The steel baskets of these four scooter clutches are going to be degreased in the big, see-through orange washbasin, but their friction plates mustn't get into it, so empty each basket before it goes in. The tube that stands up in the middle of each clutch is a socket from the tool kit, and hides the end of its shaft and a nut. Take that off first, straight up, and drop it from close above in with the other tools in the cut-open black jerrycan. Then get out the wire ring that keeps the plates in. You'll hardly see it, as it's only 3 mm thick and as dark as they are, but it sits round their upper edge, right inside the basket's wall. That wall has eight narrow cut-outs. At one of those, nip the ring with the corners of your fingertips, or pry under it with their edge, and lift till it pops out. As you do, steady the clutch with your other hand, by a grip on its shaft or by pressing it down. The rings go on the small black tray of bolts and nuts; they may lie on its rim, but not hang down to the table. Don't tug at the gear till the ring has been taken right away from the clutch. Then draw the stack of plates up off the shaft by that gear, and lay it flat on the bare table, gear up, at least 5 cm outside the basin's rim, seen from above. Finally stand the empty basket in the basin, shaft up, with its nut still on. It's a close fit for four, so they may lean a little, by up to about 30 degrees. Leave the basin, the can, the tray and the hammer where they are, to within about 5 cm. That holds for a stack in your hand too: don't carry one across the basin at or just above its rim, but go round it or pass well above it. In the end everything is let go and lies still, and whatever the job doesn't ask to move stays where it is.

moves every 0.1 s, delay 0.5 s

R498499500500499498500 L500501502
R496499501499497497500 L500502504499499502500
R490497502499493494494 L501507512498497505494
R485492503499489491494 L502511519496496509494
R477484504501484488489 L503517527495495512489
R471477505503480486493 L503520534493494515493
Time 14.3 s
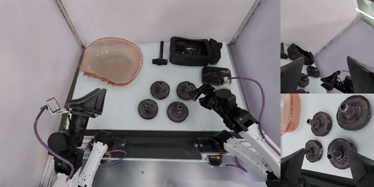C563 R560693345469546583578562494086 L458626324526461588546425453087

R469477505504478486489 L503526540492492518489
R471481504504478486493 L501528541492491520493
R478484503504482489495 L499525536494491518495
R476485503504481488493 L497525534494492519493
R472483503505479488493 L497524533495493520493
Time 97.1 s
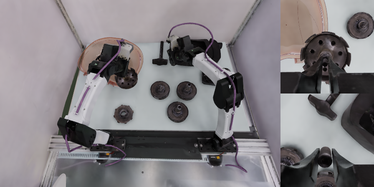C563 R540708413463570561583495556025 L471678380534570562589498454009

R527476551512514507490 L471499532500490498491
R528477549512514506490 L469499532500489498491
R529477549512514506490 L468499532500488498491
R529480546512513506490 L467499532499487499491
R527483544511512506490 L466498533499486499491
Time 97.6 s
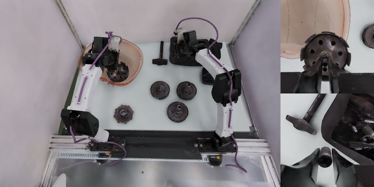C563 R549707429469563571590494544025 L457679391524571566595497469009

R524494537510511505490 L465499532499485499491
R520501532509509505490 L464500529499485498491
R515513524507507504490 L464502526498485498491
R512519520507505504490 L463502525497484498491
R511522517506504503490 L463502525497484498491
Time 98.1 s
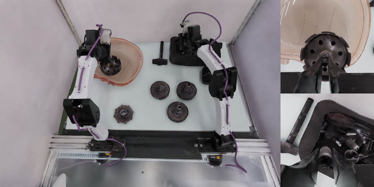C563 R557707445477556580595495531025 L444679404514571569598498482009

R510525514505503503490 L464502524497484498491
R509518513505503503490 L465505520497485498491
R508509512505503503490 L467508517496486498491
R507498510505502503490 L474518510496488498491
R506491510505502503490 L478525505495490498491
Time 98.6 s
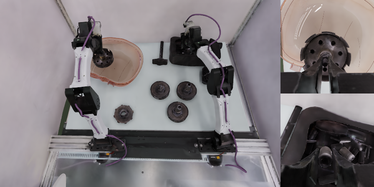C563 R562714454481552583597496524025 L430679417503569572600498499009

R506491508505502503514 L486536498496493498491
R506492507504502503509 L490544498497495498491
R506482506504502503508 L494552498498496499491
R506475505502502502500 L495541494500497499491
R506467504502502502500 L495524497505497500491
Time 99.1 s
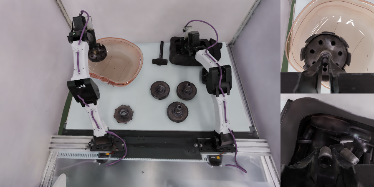C563 R563723455482552584597496524025 L418681428493569572599497513009

R504457503502502502500 L495511501509497501491
R503465502 L494504503511497501491
R504477499 L494502502510497501491
R504486498 L495501499509497501491
R504488498 L495501498507497501491
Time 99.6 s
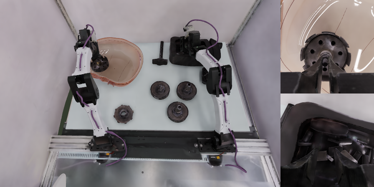C563 R563721456482549585597496523034 L416707426492577563599497516009

R504486499 L495499497506497501491
R504485500 L496497497505497500491
R503485501 L496498494504497500491
R503485501 L497500491501497499491
R502488501 L498500488499497499491
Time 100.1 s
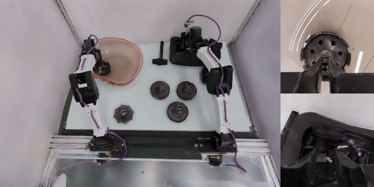C563 R563715457482548586597496523034 L416722427492575566599497516009

R501492500 L497500487498497499491
R500494500 L498501487498497499491
R500493500 L498501487498497499491
R499493500 L498501487498497499491
R500494500 L498501487497497498491
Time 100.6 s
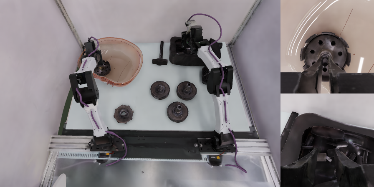C563 R564713457482549586598497522034 L415722429491570571599497516009

R500493500 L498501488496498498523
R500494500 L498501490496498499523
R500494500 L499502491496499499521
R500497500 L500517490493500499500
L503540488487501498500
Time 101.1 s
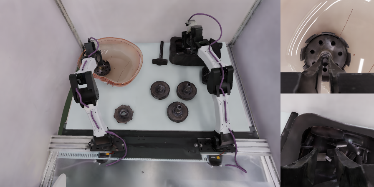C563 R564713457482549585598498521034 L415722429490569572599497516009

R499502500 L505550487485501498500
R499503500 L505548487485501498500
R500503500 L504534487486501498500
R499503500 L504515489490501499500
R499503500 L503494494495501499500
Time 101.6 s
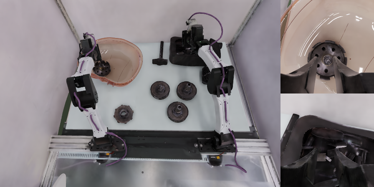C563 R564711457482548586598498521034 L413709430487561579598496519031

R499503500 L502483501
R499503500 L501479503
R499503500 L502482502
R499503500 L502482500
R500503500 L502480502
